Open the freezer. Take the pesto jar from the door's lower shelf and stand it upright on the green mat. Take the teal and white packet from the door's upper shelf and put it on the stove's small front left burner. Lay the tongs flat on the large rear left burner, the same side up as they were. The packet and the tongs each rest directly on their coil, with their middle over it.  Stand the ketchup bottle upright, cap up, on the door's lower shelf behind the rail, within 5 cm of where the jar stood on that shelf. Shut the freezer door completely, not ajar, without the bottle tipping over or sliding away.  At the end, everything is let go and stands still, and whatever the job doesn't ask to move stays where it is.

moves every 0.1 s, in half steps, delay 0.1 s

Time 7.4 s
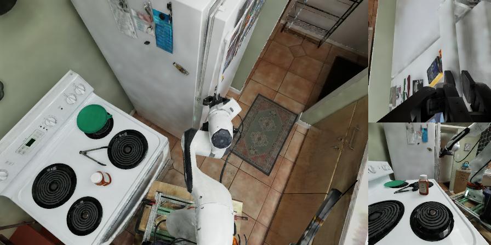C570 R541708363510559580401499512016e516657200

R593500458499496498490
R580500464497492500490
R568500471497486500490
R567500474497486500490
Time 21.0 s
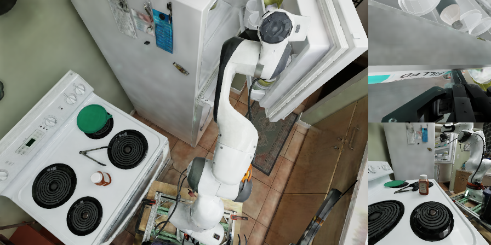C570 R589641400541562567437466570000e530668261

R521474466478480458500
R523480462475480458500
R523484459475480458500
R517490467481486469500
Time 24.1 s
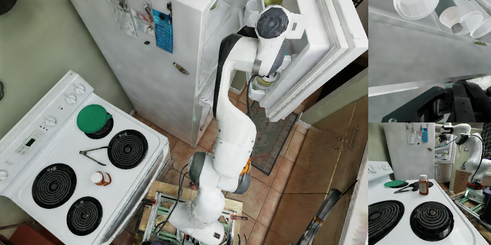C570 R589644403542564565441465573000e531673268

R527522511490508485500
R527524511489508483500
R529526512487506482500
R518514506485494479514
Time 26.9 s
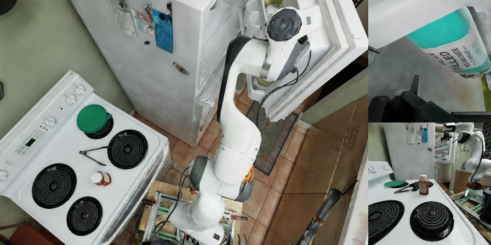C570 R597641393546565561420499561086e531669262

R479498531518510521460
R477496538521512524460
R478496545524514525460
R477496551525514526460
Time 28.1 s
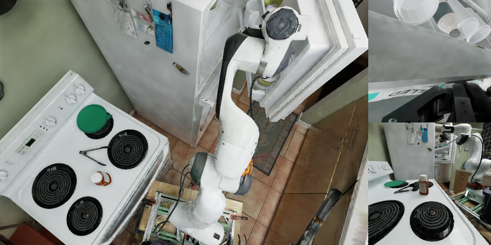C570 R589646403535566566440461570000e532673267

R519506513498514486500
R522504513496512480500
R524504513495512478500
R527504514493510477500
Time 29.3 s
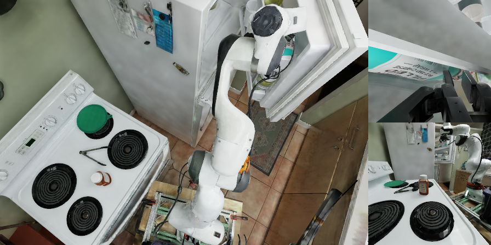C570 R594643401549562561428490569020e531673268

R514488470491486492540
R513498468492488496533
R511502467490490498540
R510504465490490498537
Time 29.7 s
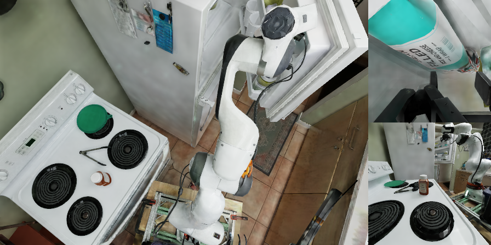C570 R597640397547562562422496563055e532672266

R504504473492494499527
R499506483494496500517
R494506492497498500507
R493506498
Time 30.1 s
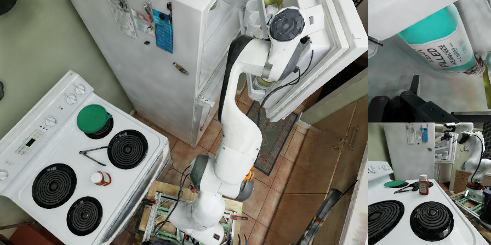C570 R598639393546564562421498561087e532670263

R496506498
R499504498
hold
hold
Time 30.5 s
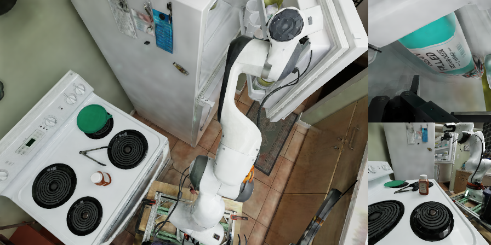C570 R597640393545565561420499560087e531669262

hold
R501496504
R501498504
R501498504
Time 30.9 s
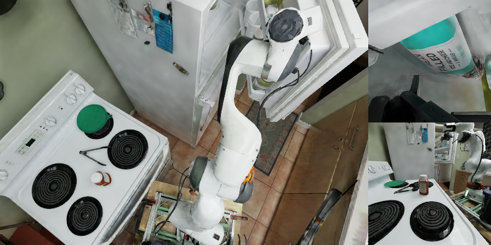C570 R597640393546564561420499560087e531669261

hold
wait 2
R510508505501506504500
R516518507501514507500
R523528512502520512500
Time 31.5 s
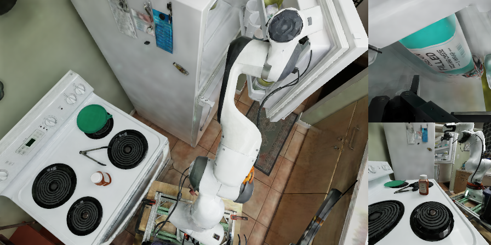C570 R597640393546564562420499561087e531669262

R527534514503524513500
R526532512502524512500
R519528507501522510500e512534542
R514524504499520511500
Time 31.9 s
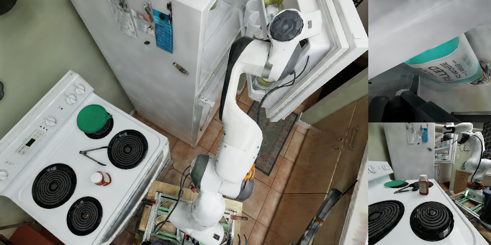C570 R600645394546566559425493566087e532671264

R508522501499520511500e507528536
R504514502498516507500
R500514503498514504500
R491510505500512506495e500516521
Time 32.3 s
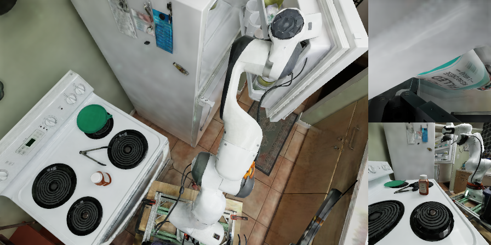C570 R601648394546568557429491569087e533672266

R485506504501512507495
R480504504501512507492
R475500505504512507500
R473498505504512507492
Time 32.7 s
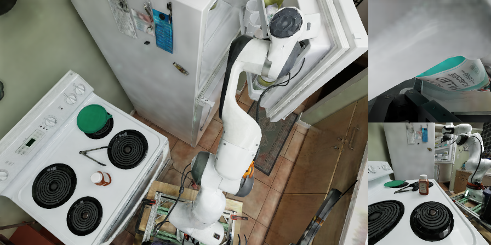C570 R600648394546569556430489571079e533673266

R470498502504512507500
R476496499501510504500
R482496497498506501500
R498502488492496496500
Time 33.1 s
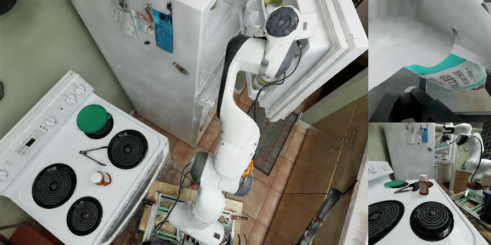C570 R597647395545569557432485572073e532672267

R511506482485486492500
R523510478481478487507
R528512474478472487507
R522516479482480491500
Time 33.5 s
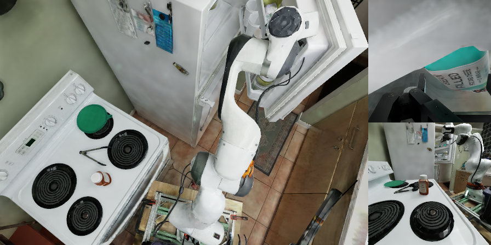C570 R599648394544569557426493567077e533672266

R511522485485488497500
R505524490488496502500
R500522494491498502500
R499518496494500502500
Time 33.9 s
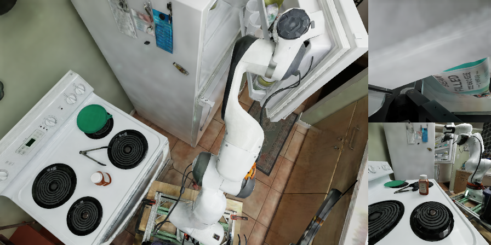C570 R601648392543571556421498562080e534672266

R500518497494500502500
R500518497494500502500
R500518497494500502500
R499518496494500502460
R500518497494500502460
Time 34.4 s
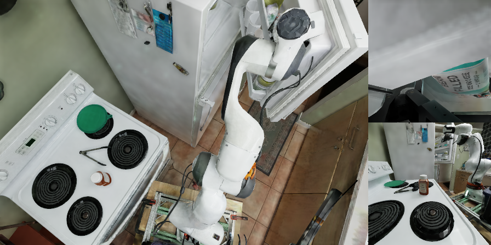C570 R601648392542571557421498562078e534672266

R502518496493500501460
R509524495491502502460
R509524495491502502460
R509524495493502501460e505506506
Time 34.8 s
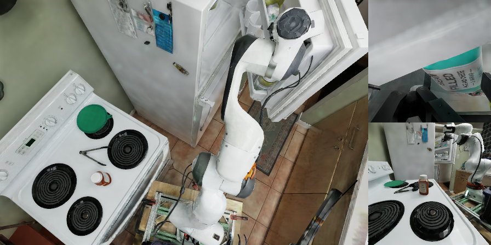C570 R600647392542571557421497561064e534672266

R509524498493502501460e505506506
R509524498493502501490
R509524498493502501490
R509524498493502501490
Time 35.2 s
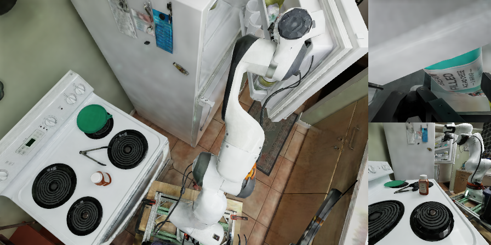C570 R600647392541571557421497561064e534672266

R509524498493502501490
R509524498493504501490
R509524498493504501490
R509524498493504501490
R509524498493504501490
R509524498493504501490
R509524498493504501490
R509524498493504501490
R509524498493504501490
R507516502496502498490
R505506503497500497490
R504496507502498496490
R502486512505496493490
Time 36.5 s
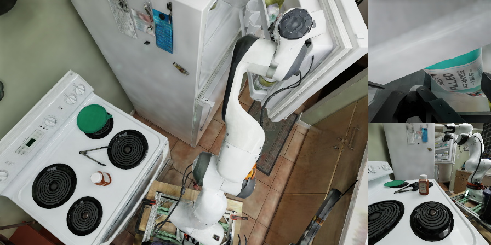C570 R600647392541571558420497560064e534672265

R500476516512494490490
R499468517517492486490
R496462511520490483490
R491458502520490480490
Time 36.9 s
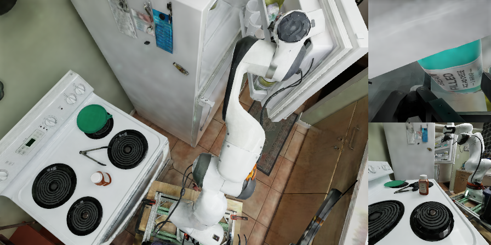C570 R601646396542566562418498557063e534671264

R488456495520490480490
R485458492520490480490
R484458490521492482490
R485458489523494483490
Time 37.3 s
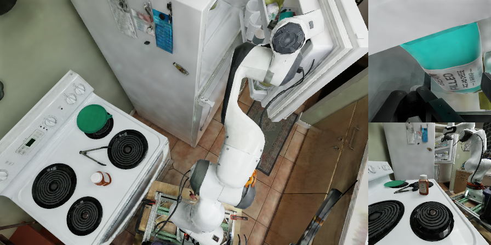C570 R600641398544556570415501552063e531666257

R487458488524496485490
R490456488525496486490
R491454487527498488490
R491452487527500488490
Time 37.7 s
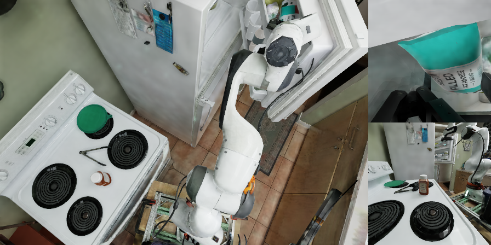C570 R599636398546545577414501550063e528663252

R490450485526502491490
R487448485526504494490
R481450484521510500490
R476454484516512507490
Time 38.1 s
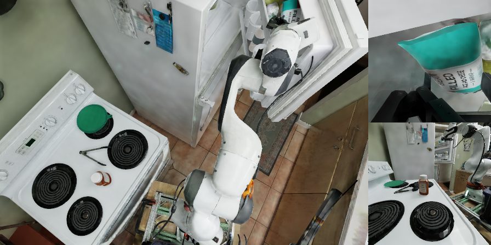C570 R598632398547534582413500550063e526661248

R464458486510514512490
R451462489507516518490
R441466490500514518490
R433464489497512518490
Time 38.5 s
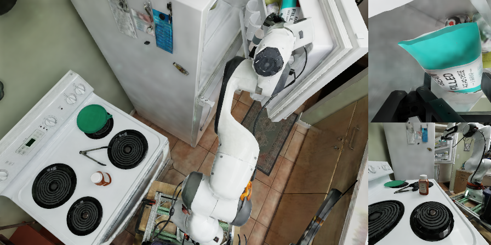C570 R594629397549535580416494554063e525660247

R424466488493506516490
R414472489490502513490
R417474476489500509490
R426478463489498509490
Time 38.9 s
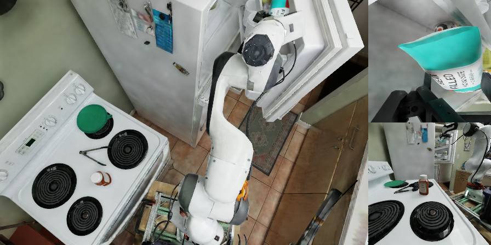C570 R583628395547543577417492555063e522660246

R443482436490496506490
R455486413490494506490
R459494380487490503490
R462502354486488502490
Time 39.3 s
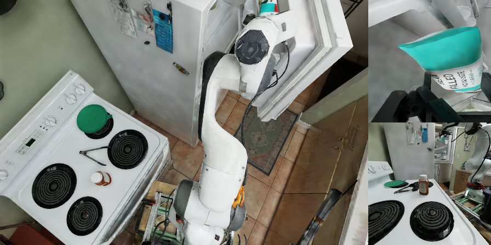C570 R573628389542550575415493552063e518658240

R465508333483486501490
R465512323483486501490
R466518330483488501490
R467520344486488502490
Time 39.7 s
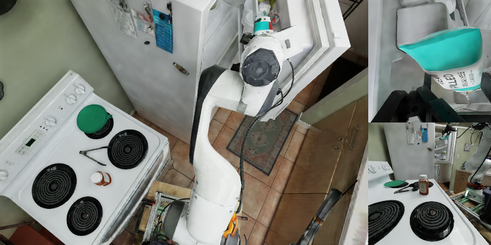C570 R568629368536558573411497546063e511655224

R471514373490488501490
R474510396493490501490
R481506425496492501490
R487502448497494503490
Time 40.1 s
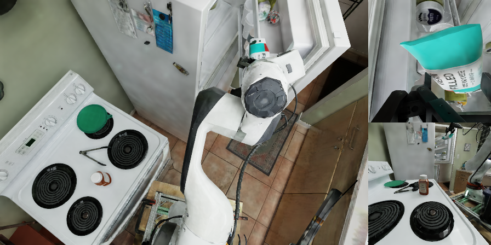C570 R564632350532563570409500542063e505656210

R493494470
R498486486
R500482494
R500480497504498502490
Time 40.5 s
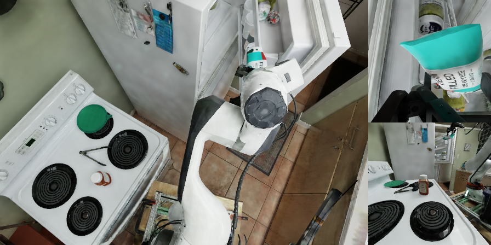C570 R562635345531565569409501540063e503657206

R500478497506498500490
R500476497506498500490
R500478497506498500490
R502480499
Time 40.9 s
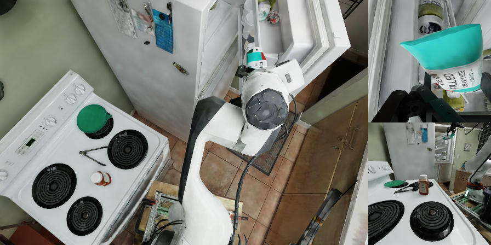C570 R562634344530565570408500540063e503657205

R501484502
R501490504
R501496507
R501498507
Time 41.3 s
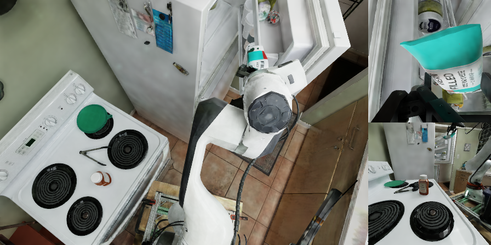C570 R562632344530564571408499539063e504657205

R501500507
R502500506
R490508503498498501490
R477516498498494501490
R446536486494488502490
R419558472488484502490
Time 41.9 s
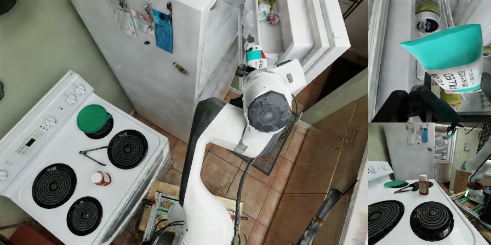C570 R561633345528564571407499538063e504657204

R385588454484478503490
R359608436481474503490
R343620426480470504490
R339626422480468501490
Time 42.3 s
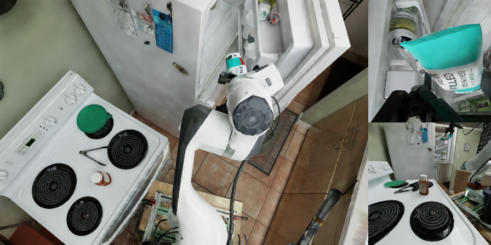C570 R545642343518569570403499526063e503659198

R337626423483466501490
R339624427483466501490
R338620433484464500490
R339616437486462499490
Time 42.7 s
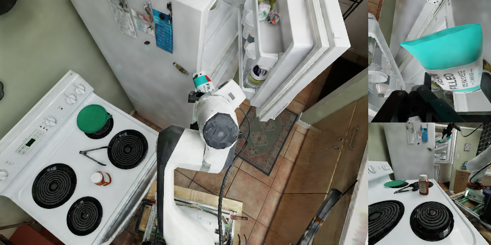C570 R519657336503575566400498507063e502663186

R338610446490460498490
R338606451492460496490
R339598458495458497490
R338594467497458497490
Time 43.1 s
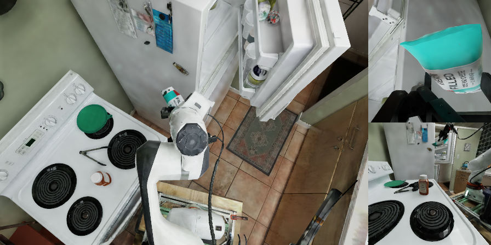C570 R492671330489579561401498484063e504666179

R339590471500456497490
R339588474502456499490
R340588476502454499490
R338588480500454497490
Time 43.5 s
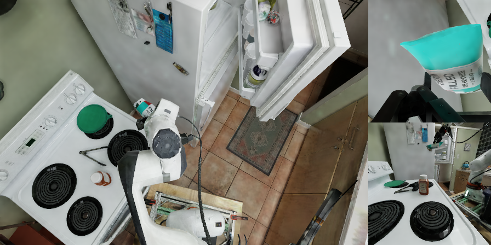C570 R465683326474579555408498460063e509667178

R340588476500454497490
R341588470500454497490
R346590455499452498490
R350590441500452500490
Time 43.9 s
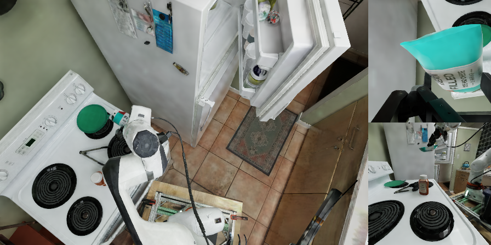C570 R439695321461579547422498438063e513664183

R359588423500450500490
R368588410502450499490
R380586392503452500490
R391586380503452500490
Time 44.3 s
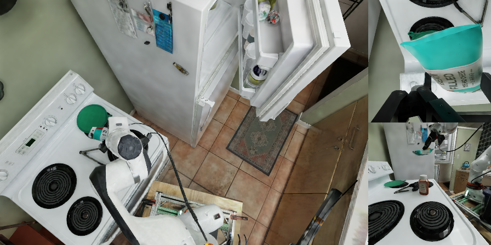C570 R415707309449579533442497419063e517661190

R405584366503454500490
R418582357503456500490
R427578352503456500490
R432578348504458502490
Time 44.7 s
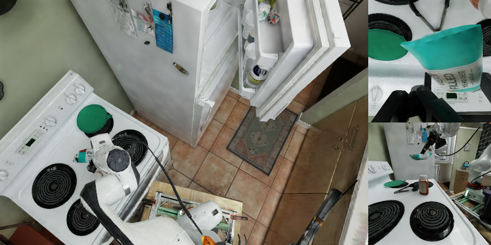C570 R398718288441579519465496407063e520660194

R434578348504458502490
R434578348504458502490
R433580350503458500490
R433580353503458500490
